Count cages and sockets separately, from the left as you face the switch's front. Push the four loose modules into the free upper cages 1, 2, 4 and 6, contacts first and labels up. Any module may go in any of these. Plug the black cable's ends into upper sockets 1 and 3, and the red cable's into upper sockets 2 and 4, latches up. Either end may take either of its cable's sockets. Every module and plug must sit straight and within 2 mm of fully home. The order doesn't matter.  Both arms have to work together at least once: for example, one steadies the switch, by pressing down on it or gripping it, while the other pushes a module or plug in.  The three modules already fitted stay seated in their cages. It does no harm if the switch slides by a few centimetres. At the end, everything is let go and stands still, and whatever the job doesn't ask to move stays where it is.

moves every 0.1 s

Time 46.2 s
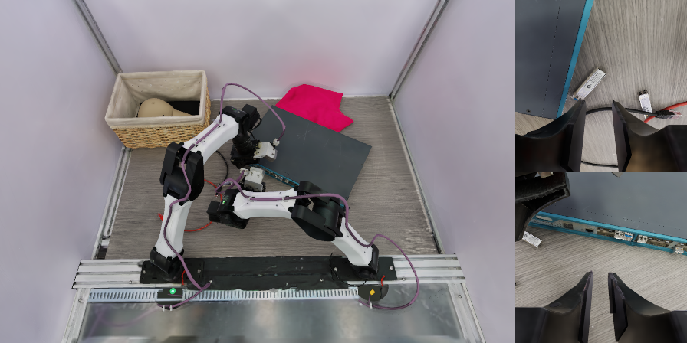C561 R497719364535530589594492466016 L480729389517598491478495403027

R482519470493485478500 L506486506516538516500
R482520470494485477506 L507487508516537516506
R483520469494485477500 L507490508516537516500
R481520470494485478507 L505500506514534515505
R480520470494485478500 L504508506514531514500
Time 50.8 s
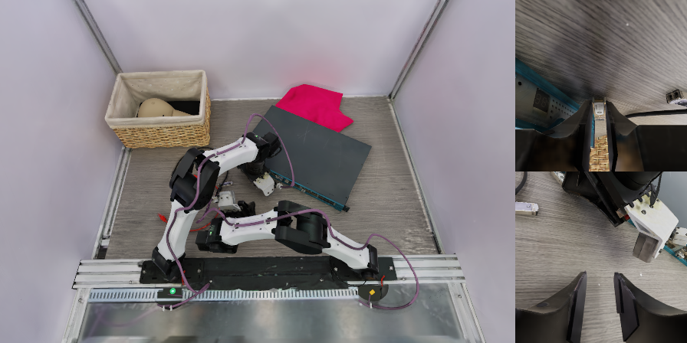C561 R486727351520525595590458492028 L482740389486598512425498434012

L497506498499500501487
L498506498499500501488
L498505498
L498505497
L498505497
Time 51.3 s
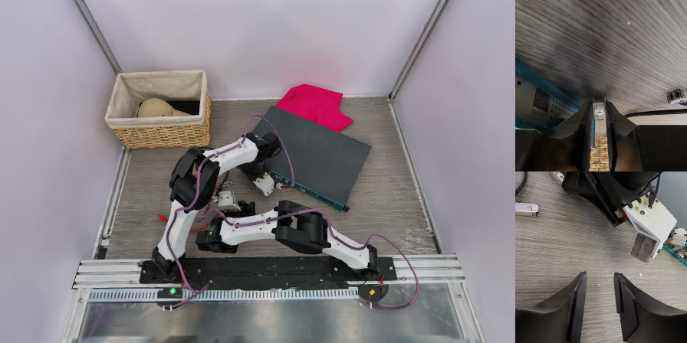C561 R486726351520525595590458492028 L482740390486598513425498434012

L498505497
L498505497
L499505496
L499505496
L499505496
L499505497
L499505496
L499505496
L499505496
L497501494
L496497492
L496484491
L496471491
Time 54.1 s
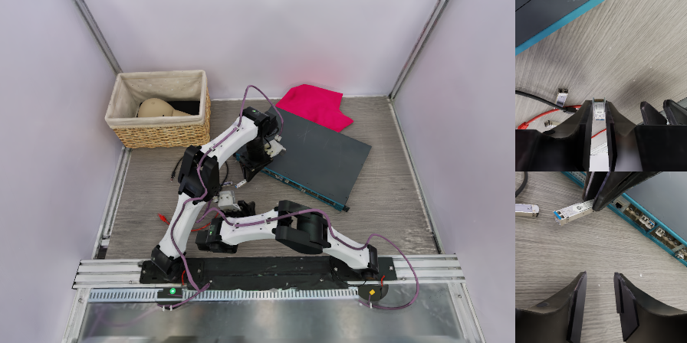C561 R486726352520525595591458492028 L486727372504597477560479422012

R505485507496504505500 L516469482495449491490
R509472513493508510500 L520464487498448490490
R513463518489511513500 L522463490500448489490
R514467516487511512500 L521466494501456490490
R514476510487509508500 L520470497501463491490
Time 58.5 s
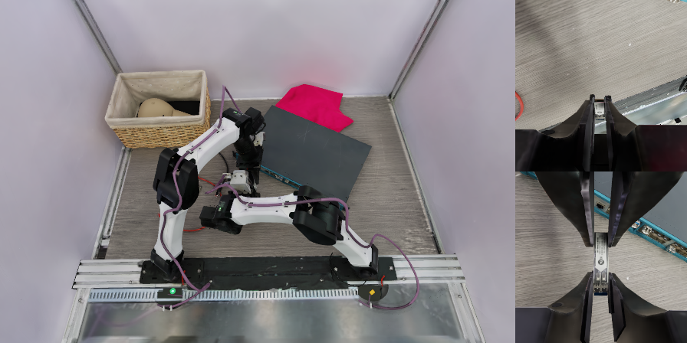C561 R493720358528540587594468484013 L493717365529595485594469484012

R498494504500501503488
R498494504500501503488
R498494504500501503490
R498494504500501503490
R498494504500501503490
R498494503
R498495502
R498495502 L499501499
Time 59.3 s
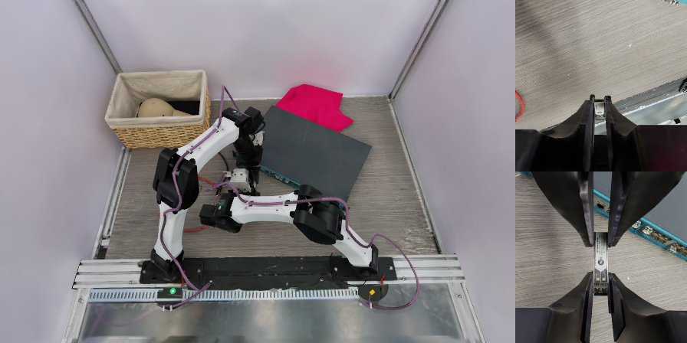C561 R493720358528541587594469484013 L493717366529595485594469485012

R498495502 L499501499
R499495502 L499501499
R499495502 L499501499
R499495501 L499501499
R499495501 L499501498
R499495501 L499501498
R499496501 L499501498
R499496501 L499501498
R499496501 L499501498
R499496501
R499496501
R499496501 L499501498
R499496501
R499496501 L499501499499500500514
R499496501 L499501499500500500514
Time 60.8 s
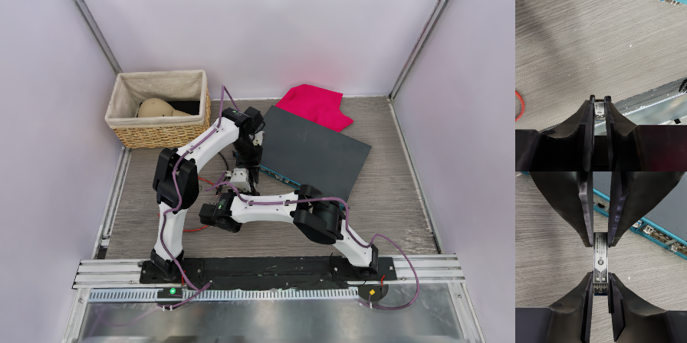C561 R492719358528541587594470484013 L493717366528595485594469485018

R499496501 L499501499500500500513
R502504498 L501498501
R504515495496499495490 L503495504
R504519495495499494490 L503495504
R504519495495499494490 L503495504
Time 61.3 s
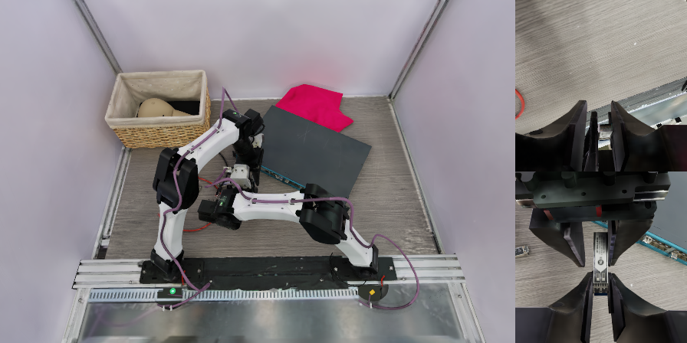C561 R491714360526538589595476482013 L492718365527595483594470485024

R505518495495499494490 L502492507
R504517495495499495490 L502488510
R503515495496499496490 L500482515
R501511497497500497490 L498480517
R502507500498503502490 L493482519499501499500
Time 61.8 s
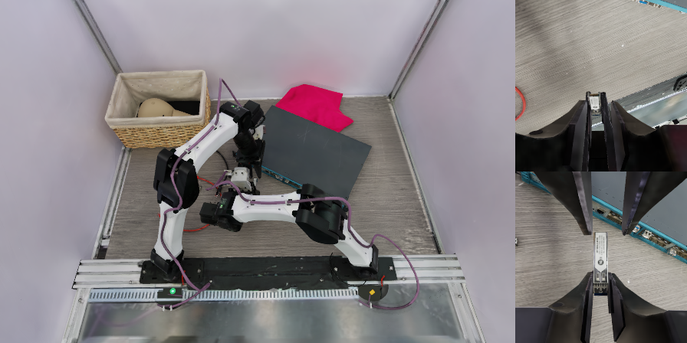C561 R493719359528540587594471483013 L494711370531594489593468484025

R504505503498506507490 L489486519498500499500
R507506506499510513490 L485499512503499489500
R512507510499515518490 L484508506508497478500
R515510513499518522490 L485516501514496469500
R514510513500519525490 L493507510524495461500
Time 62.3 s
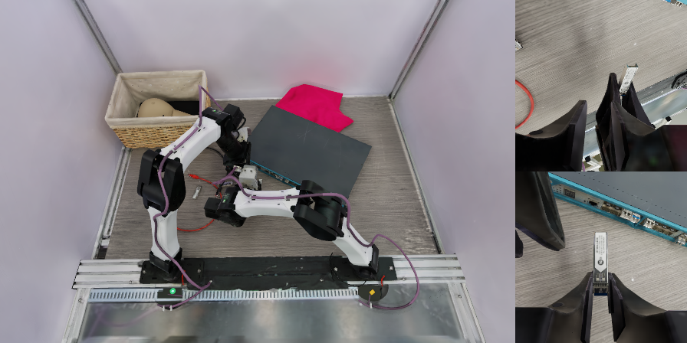C561 R497725361534547582594479472013 L484716368543590491589456491025

R512514514501517525490 L503502521532495456500
R510516515503515525490 L507502525534496454500
R506513517505509520490 L506503525533496455500
R501510518506504516490 L505501525533496455500
R496500518506501513490 L503496523534496455500
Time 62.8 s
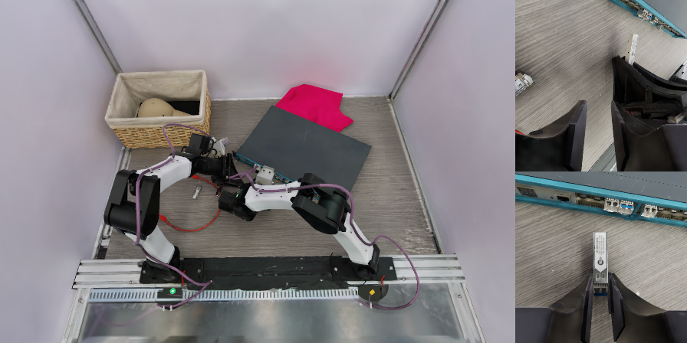C561 R505737366539552576591492460013 L480726369576562519565425484025

R494493518506500511490 L501491521536496454500
R494488516505500509490 L500486518533497458500
R497488513504500507490 L497488513530497462500
R497488508503500506490 L496490507524499470500
R498488505502500505490 L497487502520500476500
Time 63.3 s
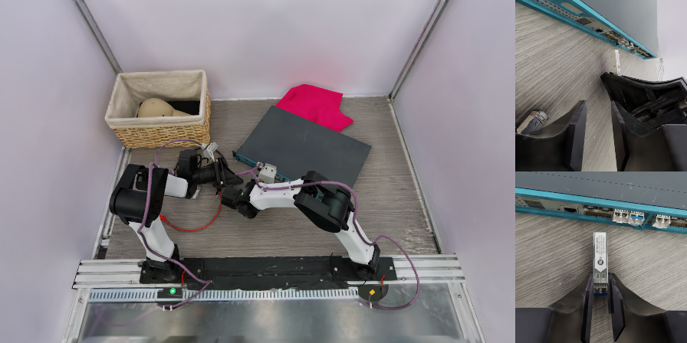C561 R504738369535551578592498460013 L479729374589530536540413472025

R498488504502500504490 L498482500517502483500
R498488504502501504490 L500479501515502488500
R499488504502501504490 L502479502512503493500
R499488504502501504490 L501487500508502496500
R499488503502501504490 L500495497503502497500
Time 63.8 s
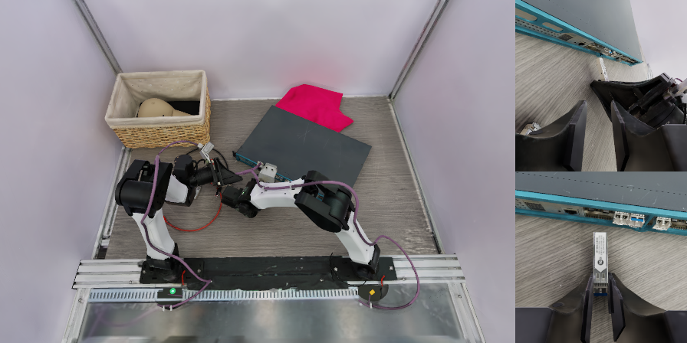C561 R504737370535552578592498460013 L480725375591515538531413460025

R498489502502500503490 L499498497502501498500
R498492501 L499499497
R499497500 L499502498
L499502499
R500502499 L500502500
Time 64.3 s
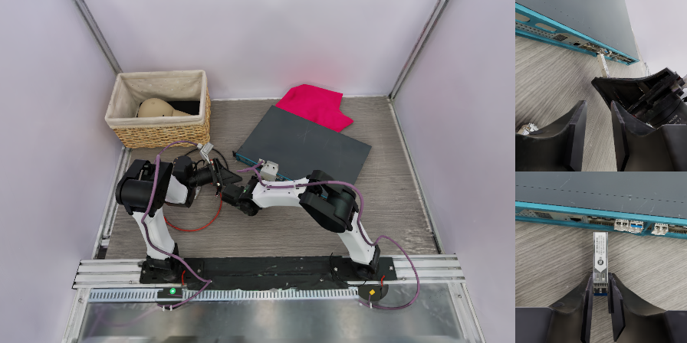C561 R504734371534552579591502459013 L479724374592512537529414459025

hold
hold
hold
R502503500496498497490
R505505500492496495490
R506505502493497495490
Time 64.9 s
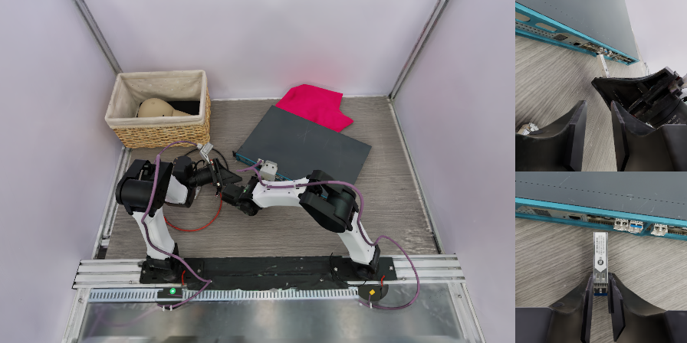C561 R504735370534553578592498461013 L479724374592512537529414459025

R506504504495499497490
R505503506497500499490
R504502506
R503502505498501501490
R503501504
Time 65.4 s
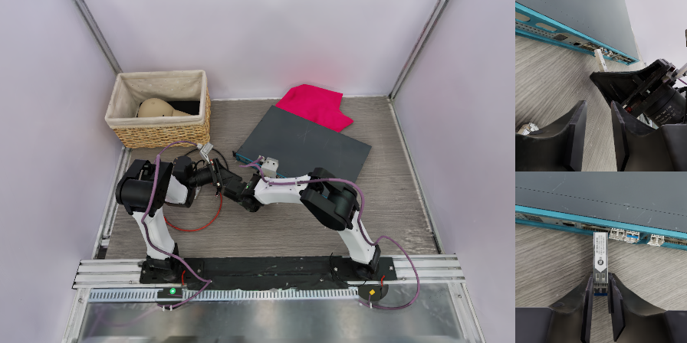C561 R506736372535554576592494462013 L479724374592512537529414459025

R502500503
hold
hold
hold
hold
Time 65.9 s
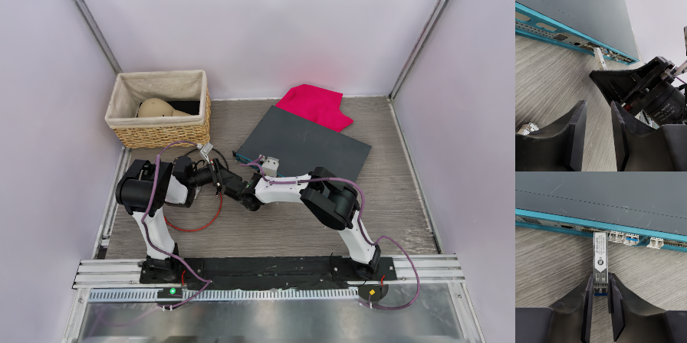C561 R507736373535555576592494461013 L479724374592512537529414459025

hold
hold
hold
hold
hold
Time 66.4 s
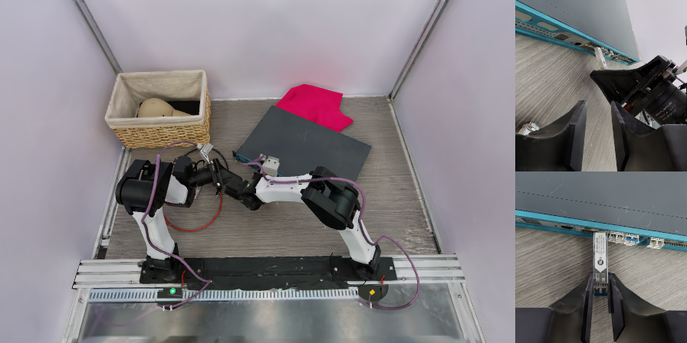C561 R507736373535555576592495461013 L479724374592513538529413459025

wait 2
R501500501502501500490
R501499502503502500490
R502498503504503500490
R503497504504503500490
R504497504504503499490
R505497505504503499490
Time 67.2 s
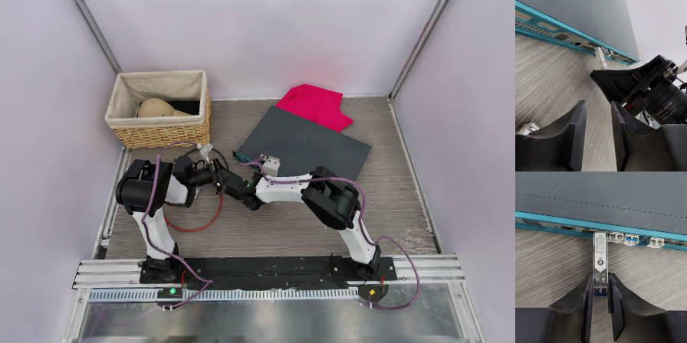C561 R507736373535555576592496460013 L479724374592513538529413459025

R506497505504503499490
R507497505504503499490
R507498505504503498490
R507497505504503498490
R507497504504503498490
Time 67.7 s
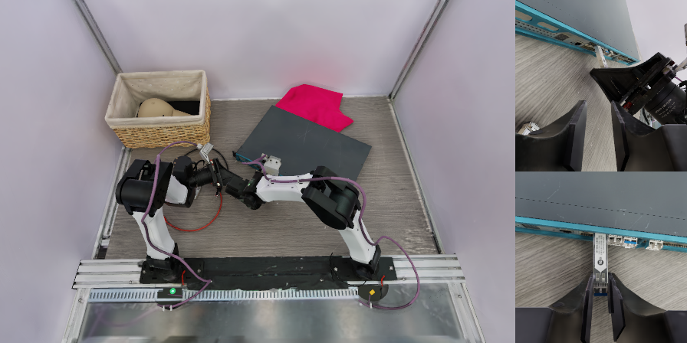C561 R507736374535555575591497459013 L479724374592513538529413459025

R507497504503503498490
R506498504503503498490
R505499505502502498490
R504500505501501498490
R502500505501500498490
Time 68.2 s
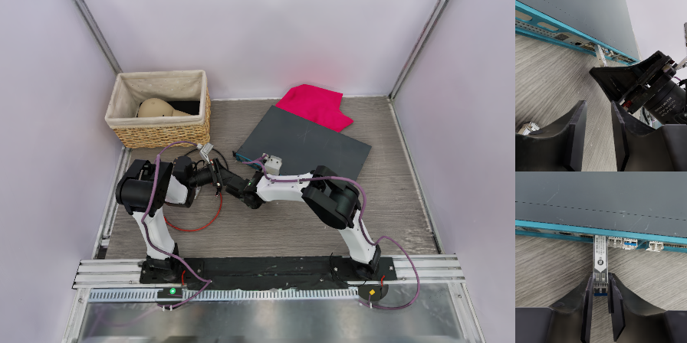C561 R507736374536555575591499458013 L479724374592513538529413459025

R501500505
R500500505500498498490
R501500504
R502501503500500498490
R502500502
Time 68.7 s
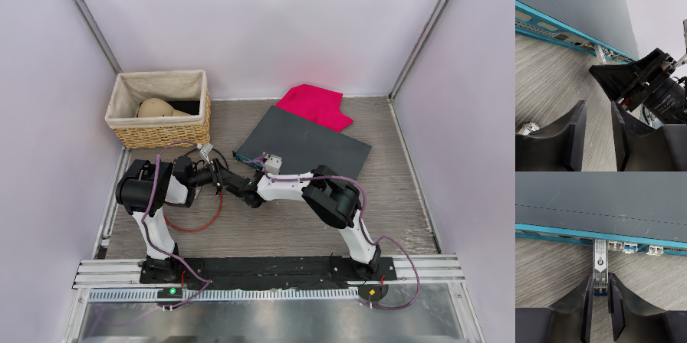C561 R508736375536555575591498459013 L479724374592513538529413459025

R501500502
R501500502
R501500503
R501500503
R501500502
R500500502
R500500502
R500500502
R500500502
R500500502
R500500502
R500500502
hold
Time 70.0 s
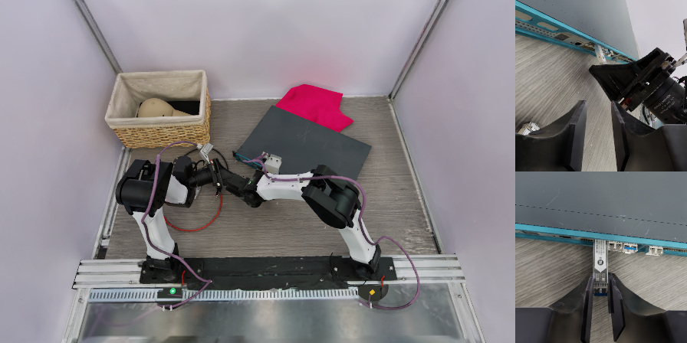C561 R508736375536556575591497458013 L479724374592513538529413459025

hold
R499501502501503500490
R498502501501505500490
R498502502502507499490
R498502502503508499490
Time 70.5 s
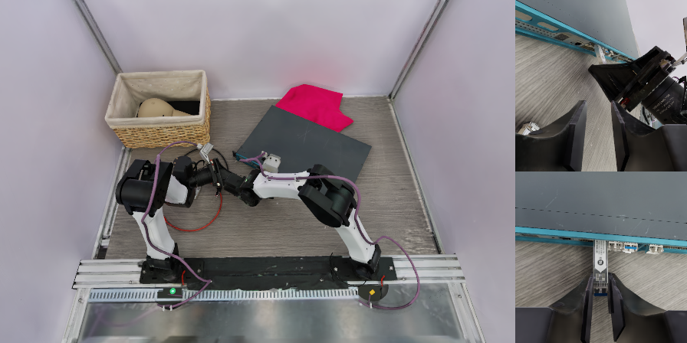C561 R507736375540556573589495454013 L479724374592513538529413459025

R499504503503507499490
R500506503503505500490
R501506504503503501490
R501506504503502501490
R502506505
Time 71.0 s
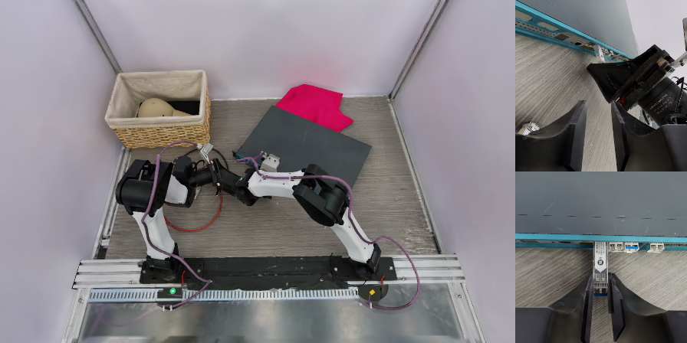C561 R507736376544554572586496450013 L479724374592513538529413459025

R502505505
R502505505
R502505505
R502505504
R502505504
R502505504
R502505503
R501504503
R501504503
R501504502
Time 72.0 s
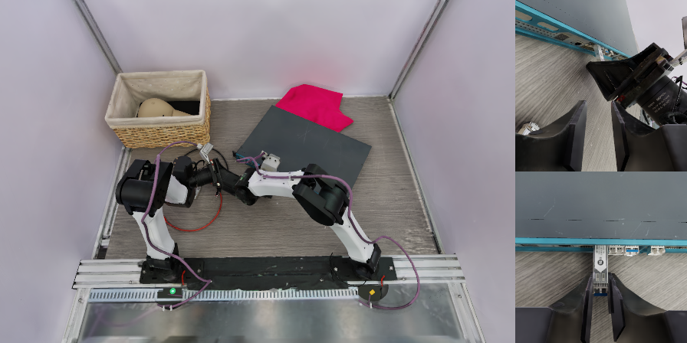C561 R508736377545553572586496449013 L479724374592513538529413459025

R501504502
R501504502
R500504501
R500504501
R500504501
R500504500
R500504500
R500504500
R499504499
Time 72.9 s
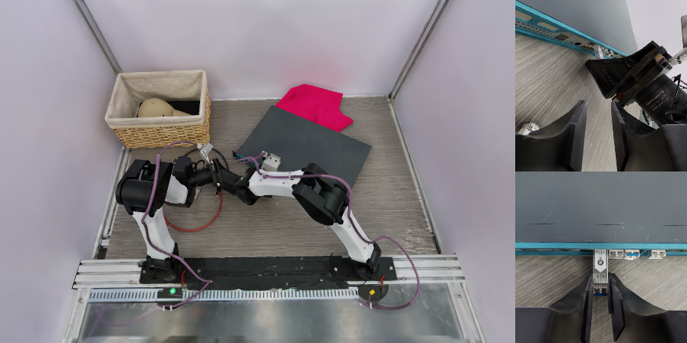C561 R508736378545552573586497449013 L479724374592513538529413459025

R499503499
R499503498
R499503498
R496503493497498500490
R495502491497498500490
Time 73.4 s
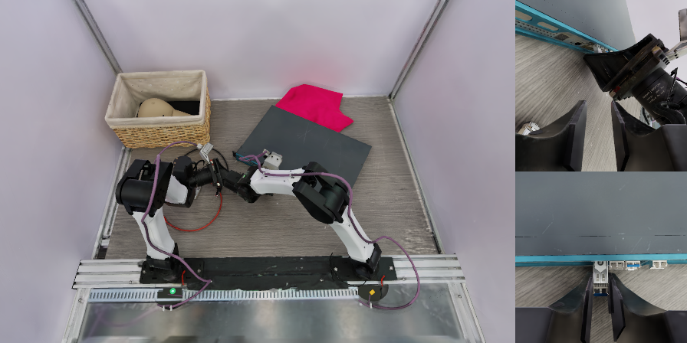C561 R509736380546551573585498447013 L479724374592513538529413459025

R496502491497498500490
R497501493498499500514 L501480509499498502500
R498499494499499500512 L502460517498495504500
R498499494499499500519 L502440528498491506500
R500499495498500499508 L503427537500489508500
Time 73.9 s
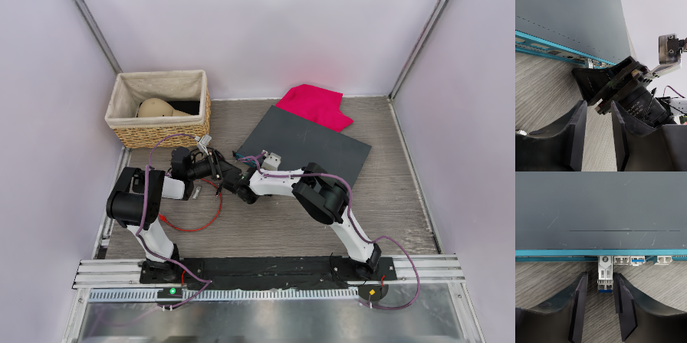C561 R508737379545551574586499448029 L479712379590515542532414461025

R500498491499500499508 L504443537496488510483
R497498487 L504465535490486512483
R494495481501501499500 L503498540486483515480
R493492478503501498500 L503517547486480517492
R493488479506502498500 L502539547489481516500
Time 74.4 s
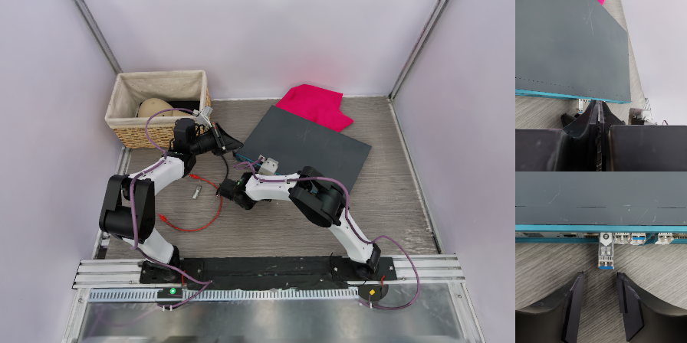C561 R505737374544551574586500449034 L483700396579528555548416474000

R494483481508502499500 L500558545490482515500
R499483488508502498500 L498565535493485513500
R503484494506502498500 L498557532497487511500
R505486499505502497486 L500535526504492507500
R505488502504502497486 L501519523509495504500
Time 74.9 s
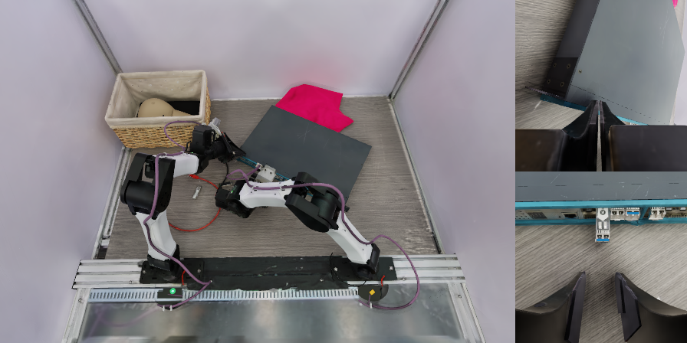C561 R502736370544548576586503449025 L482728403564549559563422497000

R505488503503501497470 L502502519511498501500
R505489503503501497480 L503498514510499501500
R505488503503501497489 L502500509507500501500
R505489504502500497500 L502502506505500502500
R506490506502500497500 L502504505504500502500
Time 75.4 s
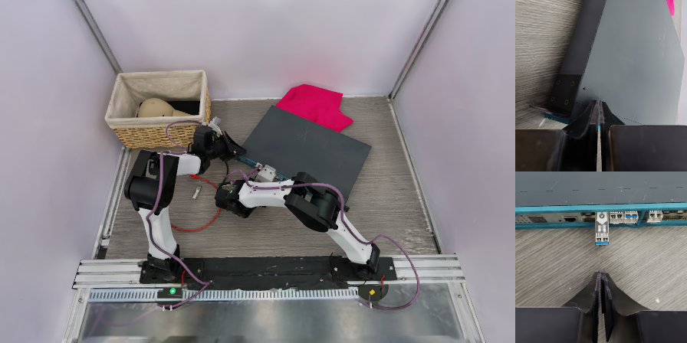C561 R503735370545547576585504448000 L482728407564545562562422493000

R507491507 L501506503504500502500
R506492506 L501506502503500502500
R505492504 L501506501502500502500
R505492504 L501507500
R506492504 L501506499
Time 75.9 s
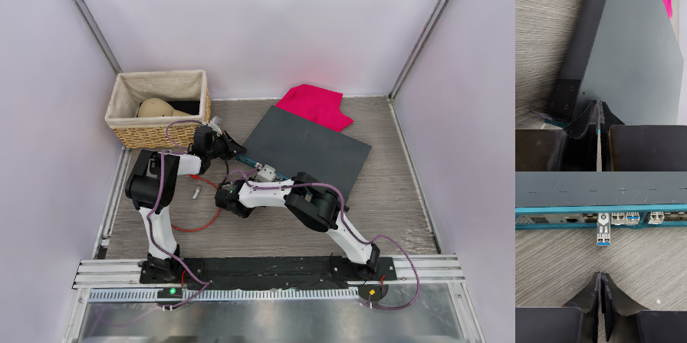C561 R503735370544546577586504448000 L482728408564543563562422491000

R506492504 L501507499
R505493503 L501507499
R504494502 L500507499
R503494500 L500506498
R502495499 L499506498
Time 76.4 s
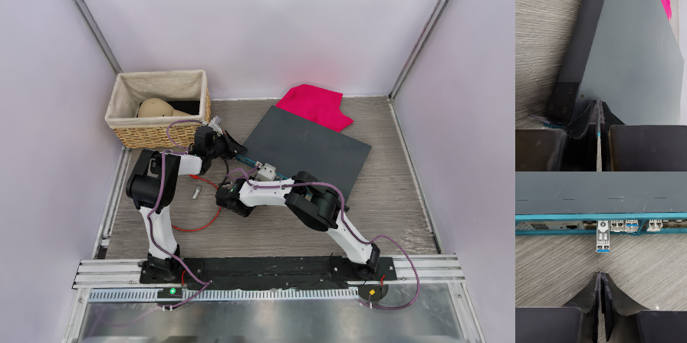C561 R504734371545544577586502449000 L483728409564542564562422490000

R502496499 L499507497
R501496499 L498506497
R501496499 L498506497
R500497499 L498506497
L498506497
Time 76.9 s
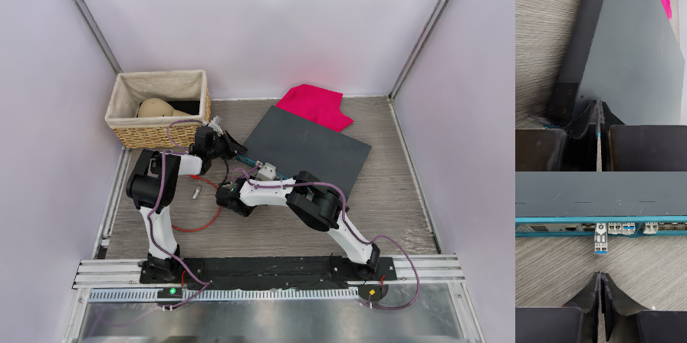C561 R504733371545544577586502449000 L483728409564542564562423489000

L499506497
L499506497
L498506497
R501501501 L498506497
R502500502500501500500 L498506497
R503500504 L499506497
R503499507 L499506497
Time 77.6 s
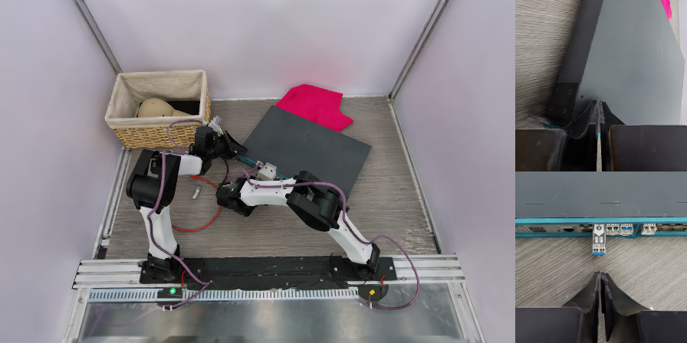C561 R505733371546544577586501448000 L483728409564542565562423489000

R505499509501502500500 L499506497
R505499511 L499505497
R504499512501502501500 L499505497
R503499513 L499506497
R503499513501502502500 L499505498
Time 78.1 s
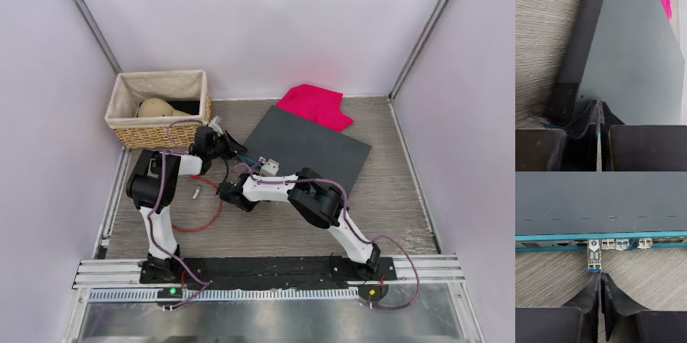C561 R508733375549544575584500446000 L483728409564542565562423489000

R502499513502502502500 L499505498
R502499513502502502500 L499505498
R501499513502501502500 L499505498
R500499513 L499505498
R499499512502501502500 L499505498
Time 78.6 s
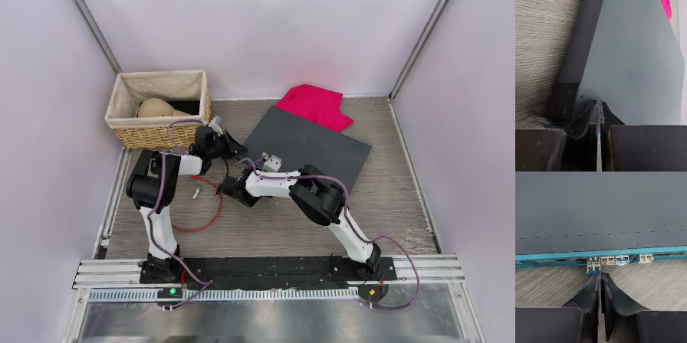C561 R510733378551544574583499444000 L483728409564542565562423489000

R499499510 L499505498
R499498509502501502500 L499505498
R500498510502501502500 L499505498
R500498511502502503500 L499505498
R500498511503502503500 L499505498
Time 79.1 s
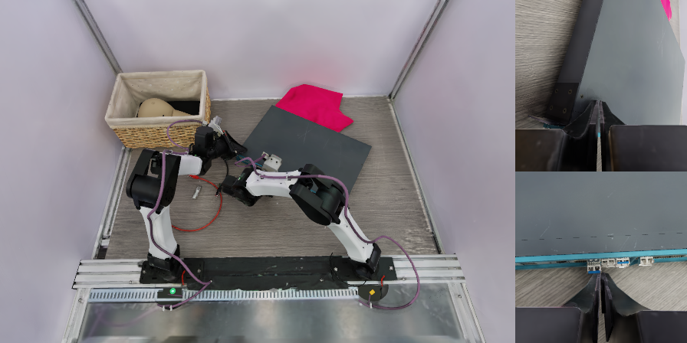C561 R510733378551544574583498444000 L483728409564542565562423489000

R500498511503502503500 L499505498
R499498510503502503500 L499505498
R499498510503502503500 L499505498
R499498510503502503500 L499505498
R500498511503502503500 L499505498
R499498510503502503500 L499505498
R499498509502501502500 L499505498
R499498507502501502500 L499505498
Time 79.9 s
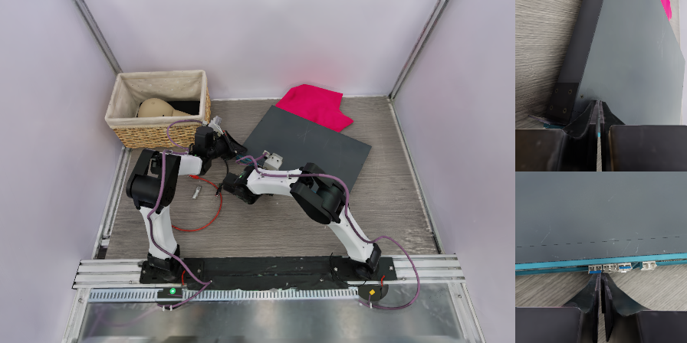C561 R511734380551544574582500443000 L483728409564542565562423489000

R498498505 L499505498
R498498504 L499505498
R499498504 L499505498
R499498504 L499505498
R499498503 L499505498
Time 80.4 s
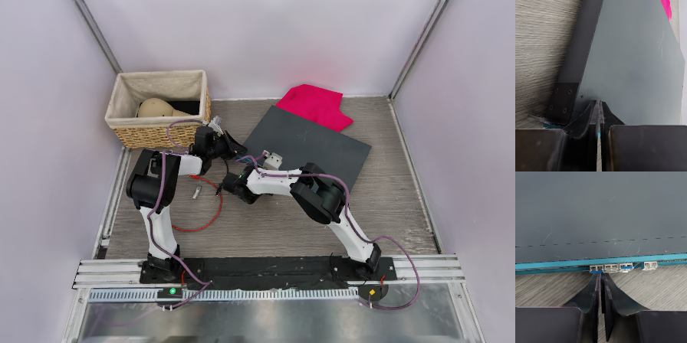C561 R510733380551545574582500443000 L483728409564542565562423489000

R500498503 L499505498
R500498503 L499505498
R501499502 L499505498
R501499502 L499505498
R501499502 L499505498
R501499502 L499505498
R501499502 L499505498
R501499502 L499505498
R501499502 L499505498
R501499502 L499505498
R498497497501499500500 L499499498
R494495492501498500500 L499492498
R488488482501496501500 L498480498
R482481472500493501500 L498467497
R477463465500489500514 L494453494501501503500
R476448458498485498506 L491440492504501504500
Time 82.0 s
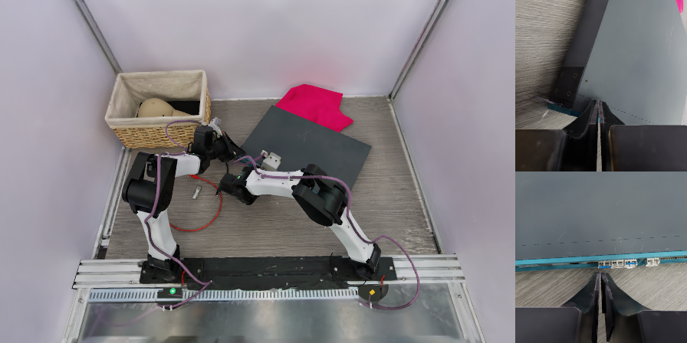C561 R507728379547542577584505446005 L481728404561551561567426495000

R477454459495474496506 L485426489510502506500
R481468463492464492500 L480412488516502507500
R486489469490457488505 L475405487521503508514
R478503474490452487505 L471408484523503510509
R466511478489448489505 L466423481522503512520
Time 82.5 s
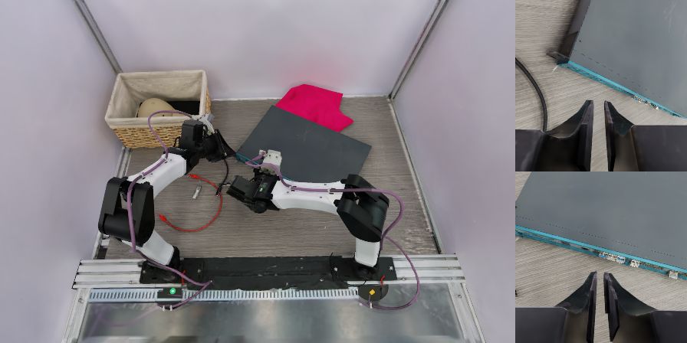C561 R506713371520541589598499478007 L471712393553559561579439490011

R460514478489445490500 L465436477521503513511
R456511477489442491505 L463451473520503514522
R455507477490441492500 L461460471521503515514
R456506475491439493506 L461471471522503516511
R456508471491438493500 L461479473523503516500
